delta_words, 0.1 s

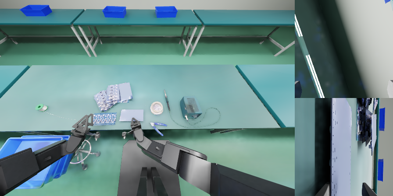R -103 670 186, -38 31 87, -1 -94 33, 33. L -343 503 163, 35 -28 89, -31 87 39, 89. Base. Camera 702, 1 87 50, 100 -1 0

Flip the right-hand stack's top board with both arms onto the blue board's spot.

R near 1 tipaway 0 open 1 L right 0 tipaway 0 open 1 B500500500
